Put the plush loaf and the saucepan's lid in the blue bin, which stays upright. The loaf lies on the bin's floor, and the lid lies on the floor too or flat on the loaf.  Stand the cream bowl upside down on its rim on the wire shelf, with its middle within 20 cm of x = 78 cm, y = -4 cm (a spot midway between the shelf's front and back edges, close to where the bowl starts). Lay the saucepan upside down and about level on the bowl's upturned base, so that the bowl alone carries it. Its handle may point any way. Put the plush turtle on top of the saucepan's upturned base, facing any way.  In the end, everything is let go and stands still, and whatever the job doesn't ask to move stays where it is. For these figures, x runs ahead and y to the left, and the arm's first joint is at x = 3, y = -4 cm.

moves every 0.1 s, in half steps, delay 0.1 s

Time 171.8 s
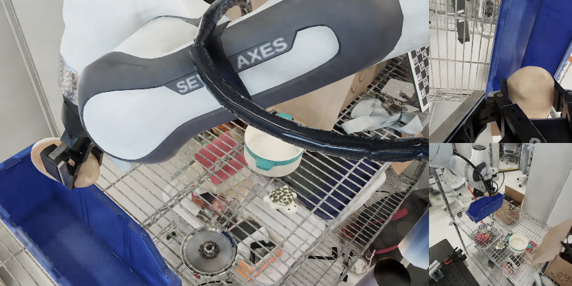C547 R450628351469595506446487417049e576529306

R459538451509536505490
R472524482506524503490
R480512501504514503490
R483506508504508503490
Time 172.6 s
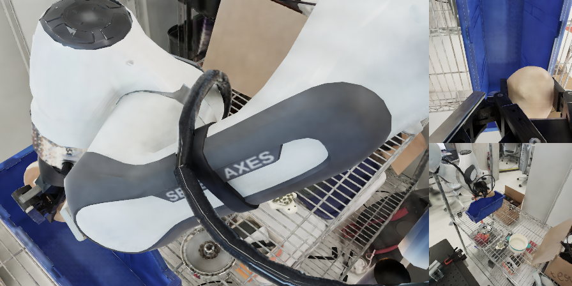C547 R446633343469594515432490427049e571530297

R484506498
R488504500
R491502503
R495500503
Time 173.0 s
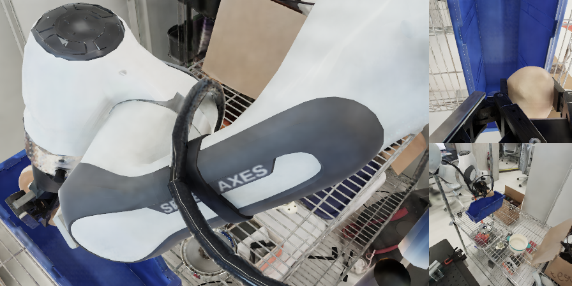C547 R444634342469594516432490427049e570532297

hold
hold
hold
R504500499
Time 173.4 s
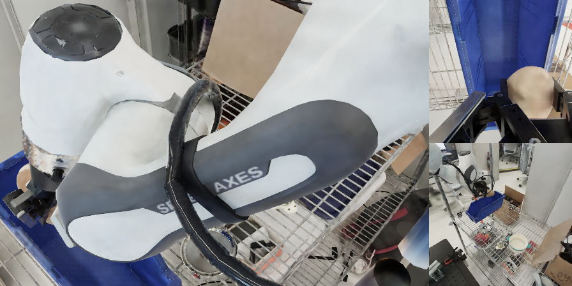C547 R444634342468593517432490427049e570532297

R504500499
R504500499
R504500499
R504500499
R504500499
R504500499
R504500499
R504500499
R504500499
R504500499
R511508496497500493490
R520518491494500489490
R535540483487500476490
R544556476481498467490
R543570470474498460490
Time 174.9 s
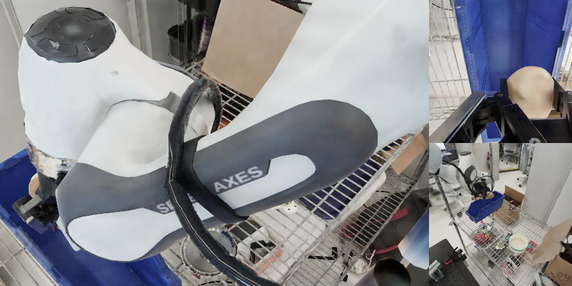C547 R449637341477596514431494428048e570533297

R535580467470498459490
R519584468467496463490
R507588469467496467490
R492578474471496477490
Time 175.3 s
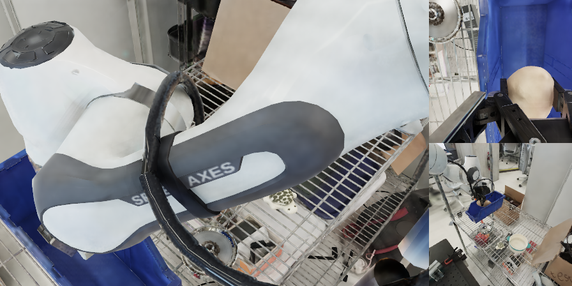C547 R459648337501600503429503429048e567540300

R481566479476496486490
R476548484482496495490
R475530488486496500490
R477514489488496502490
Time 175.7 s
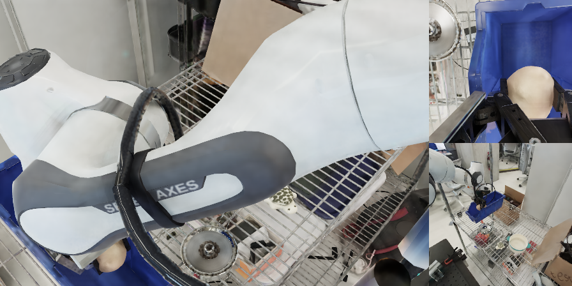C547 R460658336511599497430505429048e562553302

R480502487487496504490
R480498487489496504490
R482498485489498504490
R484500484489498504514
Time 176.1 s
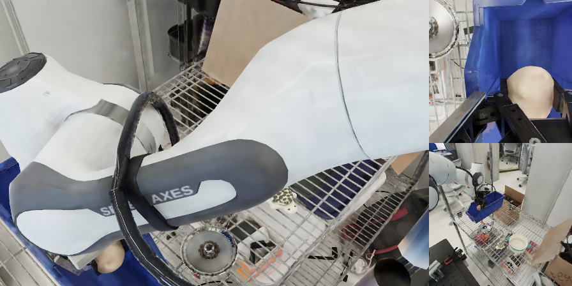C547 R459658336511599496430505429048e562557303

R488502488491498505509
R493504495493498503509
R496502497
hold
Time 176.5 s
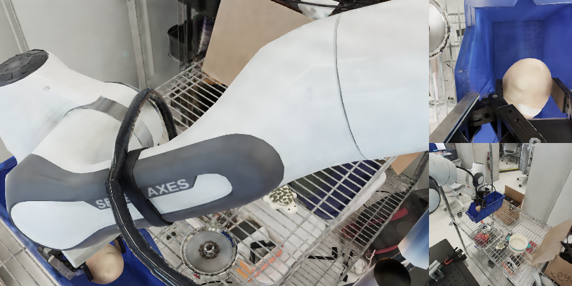C547 R458659334509599492431500428058e562558303

hold
hold
hold
hold
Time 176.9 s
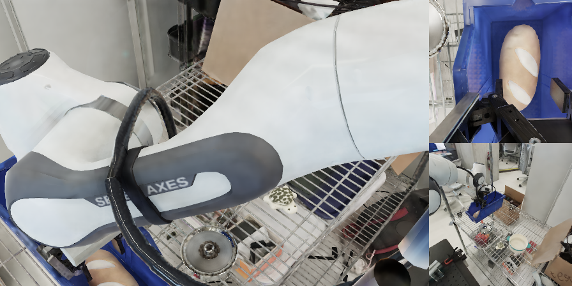C547 R457659334509599491431500428058e562558303

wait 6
R502486500
R502472500
R504440503
R506408503502502498500
R526386518507512497500
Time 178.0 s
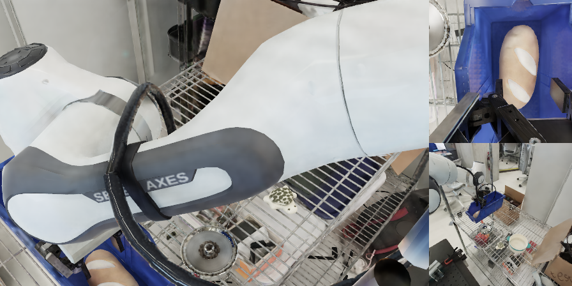C547 R457656334509599491431500428058e562557303

R546378533511522496500
R584388559517540492500
R616402576524554489500
R644428590532564489500
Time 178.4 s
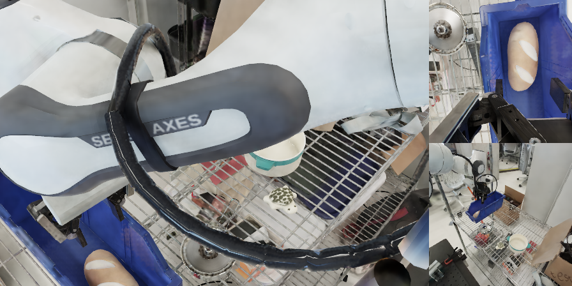C547 R460639340509599494423503436058e565546303

R656448596542568490500
R661472597553570494500
R664488593561570497500
R661498587569568500500
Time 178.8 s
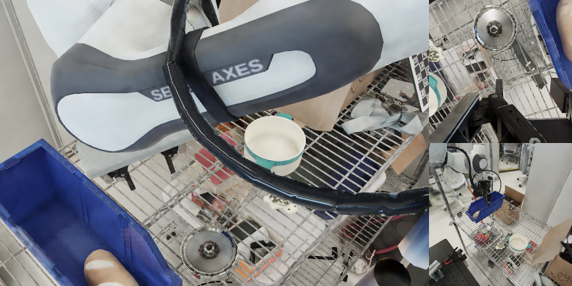C547 R479631357515598510407517467058e573529300

R658504582572564505500
R649524575573556509500
R639544569573550513500
R626574563571542515500
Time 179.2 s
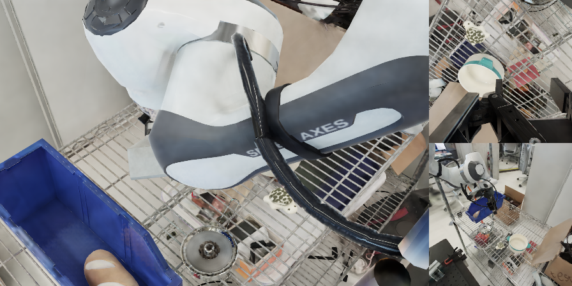C547 R500632372524589539403522508058e577521292

R614598561568534516500
R591608556560526515500
R571612555555520514500
R540590542541512512500
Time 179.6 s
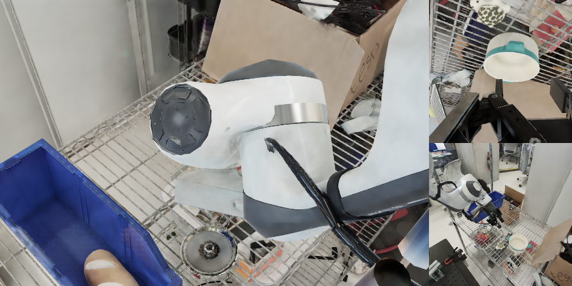C547 R518645382530574561406510533058e574524285

R517568533529504508500
R501536520517498507500
R492512513511496506500
R487500508505494505500
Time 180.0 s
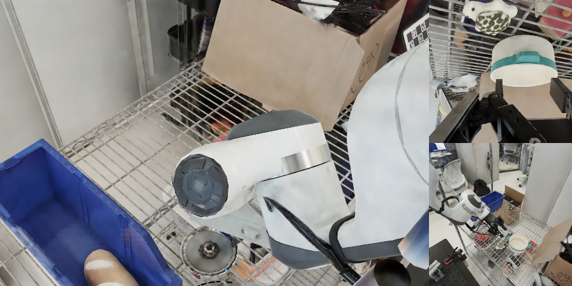C547 R524656386532565569408503540058e567533281

R487496506503494505500
R491498505501494504500
R493502503502494502500
R498504500
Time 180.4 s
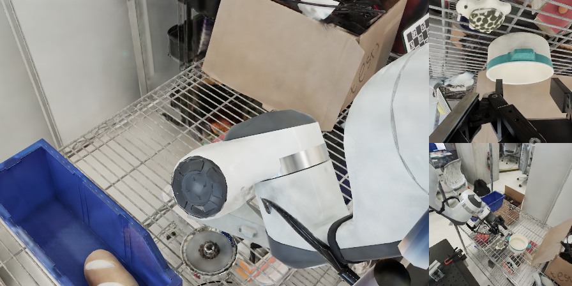C547 R522655387531564570408501539058e566534280

R500504498
R503506496
R505504497
R504502499
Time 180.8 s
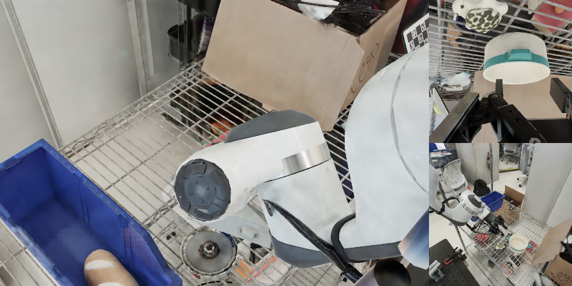C547 R522655387529564571407500538058e566534280

hold
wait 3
R500506498
R500512498500498500500
R502528500500496500500
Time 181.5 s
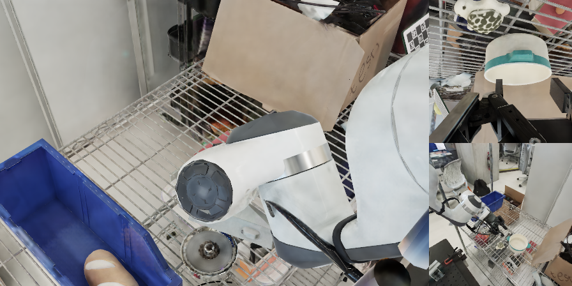C547 R522656387529564571407500537058e566534280

R503544505500494500500
R506556511
R507562519
R505556523
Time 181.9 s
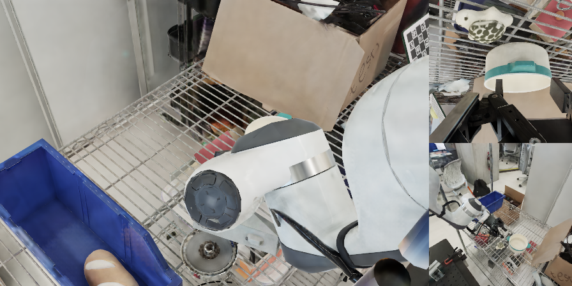C547 R523661387527565571406500535058e565537281

R500548524
R493534521
R489526517
R488520512
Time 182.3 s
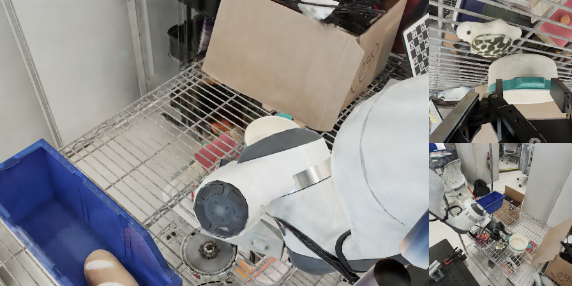C547 R525667389527564572406501535058e563541282

R486516510
R489512508
R489512508
R489510506
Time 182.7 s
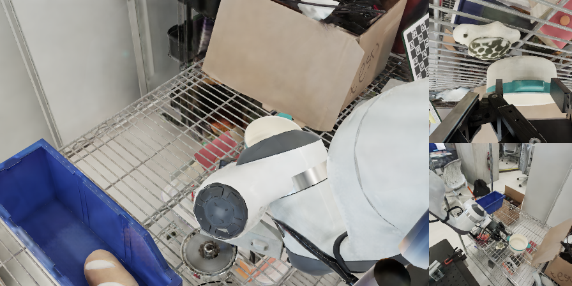C547 R525668389527564572406501535058e562543282

R489510506
R491510505
R495508503
R498504502
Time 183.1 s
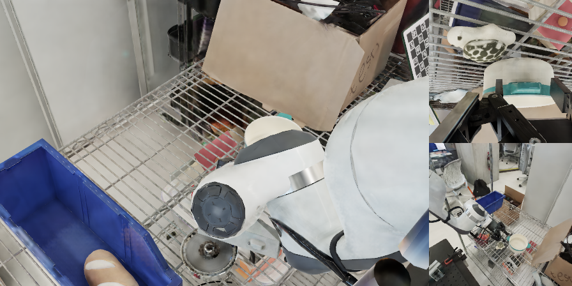C547 R524669390527564572406500535058e562544283

hold
R500498498500500500460
R502498498500500500460
R502498498500500500460
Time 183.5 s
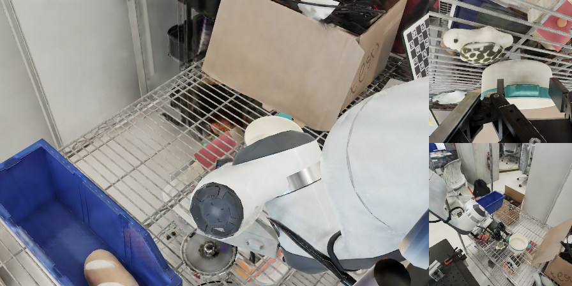C547 R523669391526564572406500534050e562544283

R502498498500500500460
R502498498500500500463
R502498498500500500473
R502498498500500500475
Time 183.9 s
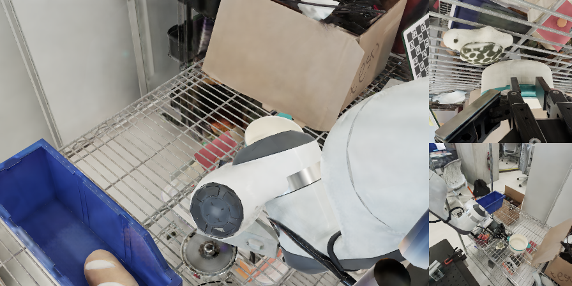C547 R523669391526564572406500534025e562544283

R502498498500500500475
R502498498500500500475
R502498498
R502498498
R502498498
R502498498
R502498498
R502498498
R502498498
R502498498
R502498498
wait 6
R500484500
R498468500
R496438501495502503490
R492412499491502505490
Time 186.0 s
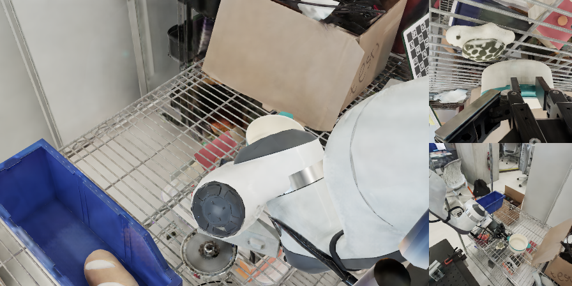C547 R524668390526564572406499535025e562542283

R482400499474506514490
R476396496458512522490
R470400496441520530490
R464406495430522536490
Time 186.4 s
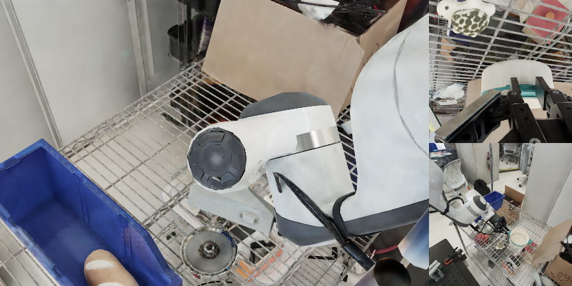C547 R520655391522573564408494539025e569531288

R454408495426524537490
R446412496424524537490
R438434495427526540490
R428458493429526544490
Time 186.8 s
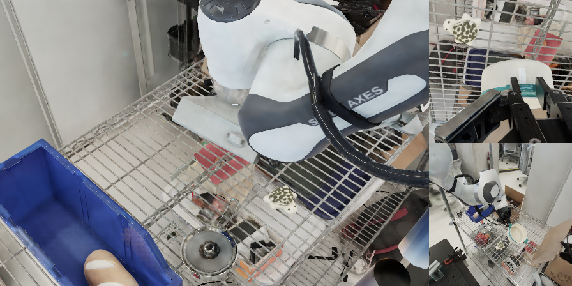C547 R515641392512594531417492555025e583519303

R422486494430528546490
R416506496432530549490
R411514501434530551490
R406518504437530553490
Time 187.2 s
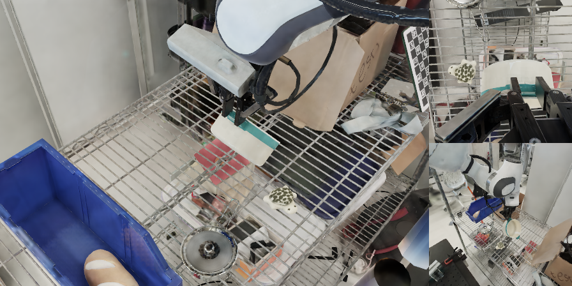C547 R507635390490599499429493570025e590519314

R404518508443532558490
R402516510446534563490
R403510512450534567490
R403506516453536570490
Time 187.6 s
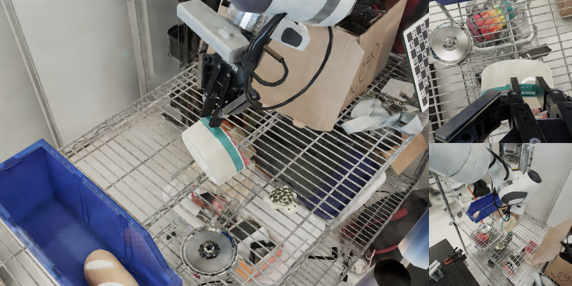C547 R496636390460589477445497583025e593524325

R404502522461536571490
R405502526467536572490
R407500529471536573490
R411500529475538573490
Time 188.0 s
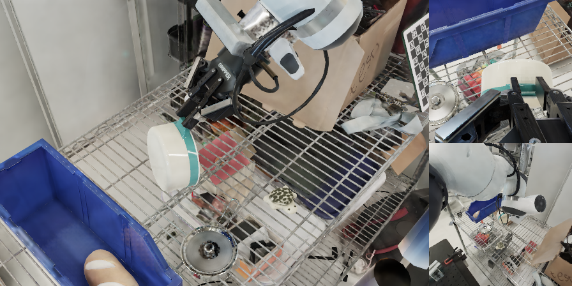C547 R485636390429564471461499592025e598531334

R420506533477536571490
R428512536480534570490
R445518540483530558490
R457520542487524549490
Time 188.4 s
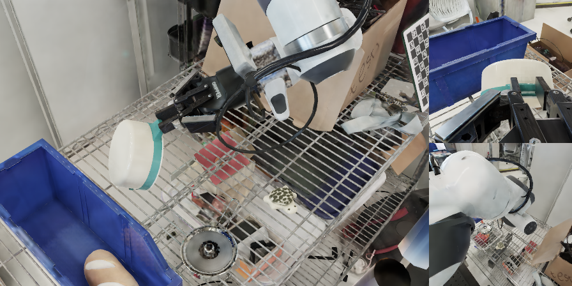C547 R475638389409535477476499597025e602540343

R470510540491516535490
R476498539494512523490
R480488538497510518490
R481482534498508514490
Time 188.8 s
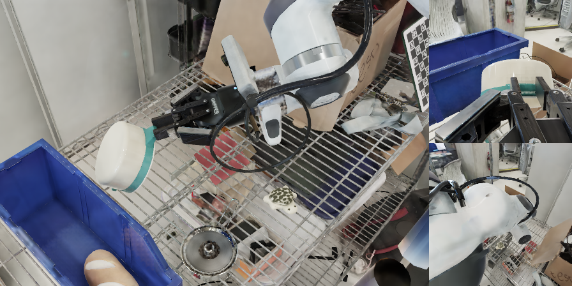C547 R473642390404523481481500598025e604548348

R483482530498508512490
R486488526496508512490
R491494523497506510490
R494502515497504506490
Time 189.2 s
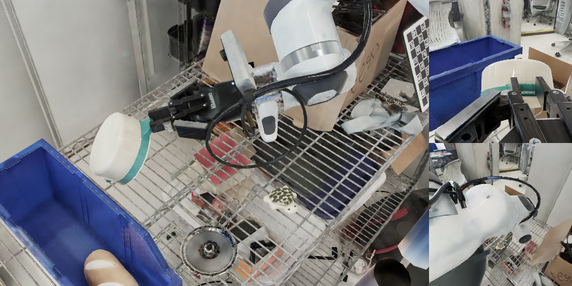C547 R471639393403520483483500599025e604549348

R497504510
R497502504
hold
R500496498
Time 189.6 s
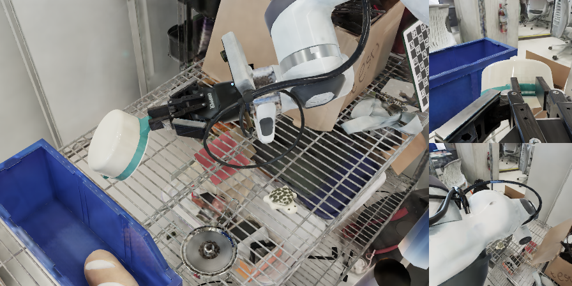C547 R471640394403517485485501599025e604552349

R501496496
R503498496
R503498496
R504500499
R504500499
R504500499
R505500497
R505500497
R503500496
R503500496
R503500496
R503500496
R502502498
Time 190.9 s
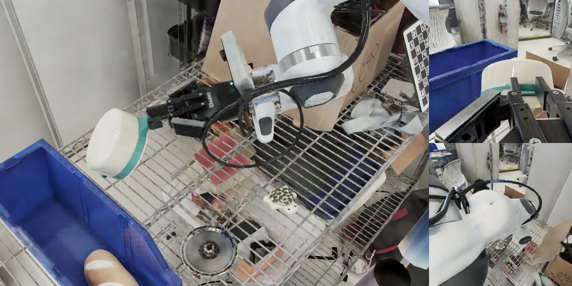C547 R470639394403517485485501599025e604551349

R504502499
R504502501
R502502502
R502502502
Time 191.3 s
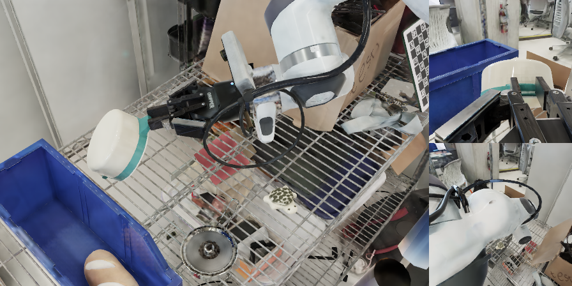C547 R471639394403517485484501599025e604551348

hold
R500512500
R500520500
R512536502
R521550505501500496490
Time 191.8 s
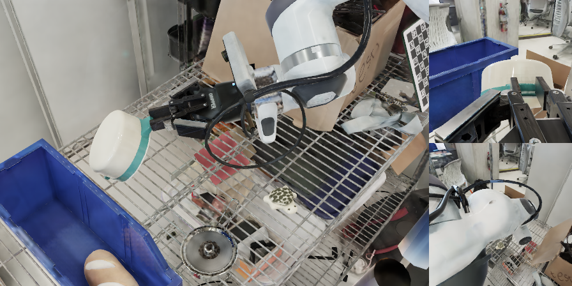C547 R471640394403518485485501599025e604551349

R537560508503500494490
R549564509503500494490
R555566508503498492490
R559566509503498492490
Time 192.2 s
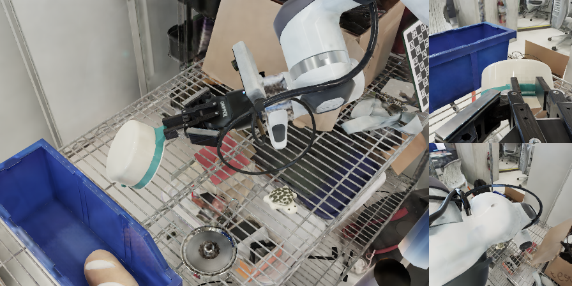C547 R478648396404523486486501599025e605551349

R556574504503496492490
R555582500503494490490
R549590497503494490490
R541596494503494490490
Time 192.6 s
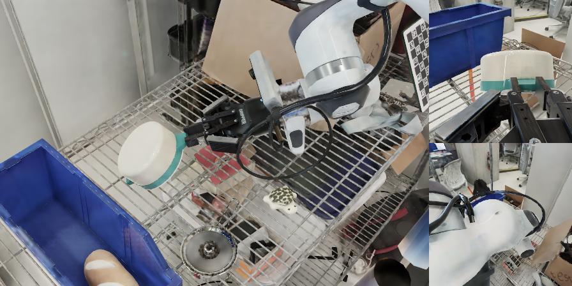C547 R487656398405528487487502599025e608552350

R531594493503494490490
R525594494503494490490
R513582494505494493490
R505574497505494493490
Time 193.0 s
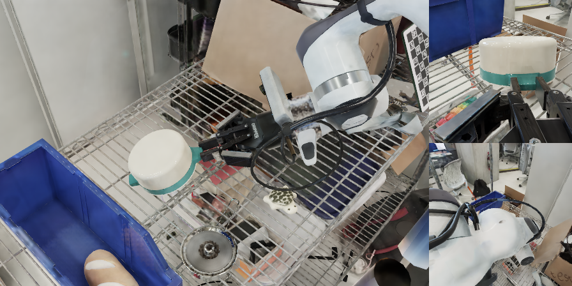C547 R494667398406532487487502599025e608555352

R498564500505494495490
R494556499505494495490
R490548499505494495490
R488544498505494497490
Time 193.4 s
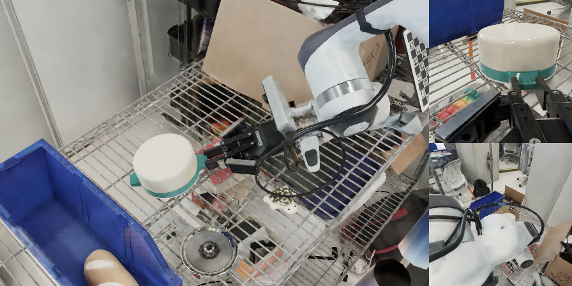C547 R496672398407534487487502599024e608558352

R486538498505494497490
R486534498503496496490
R486532498
R488532498
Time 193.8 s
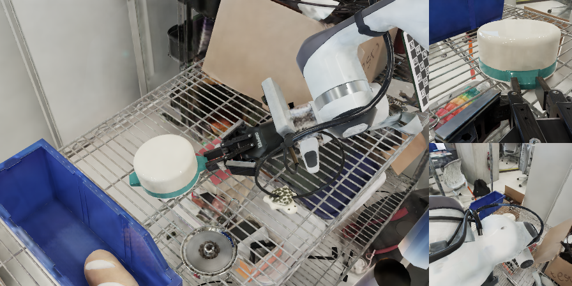C547 R496673398407535487486501599024e608559352

R488530498502496498520
R488528498502496498520
R490520499500498500520
R494510501500498500513
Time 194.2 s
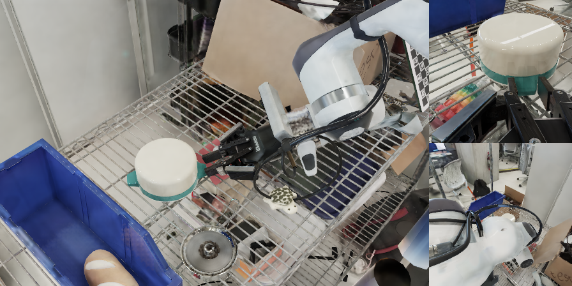C547 R495676397408536486485500599035e607561352

R497498504500500502505
R499490506
R501488504
R502490500
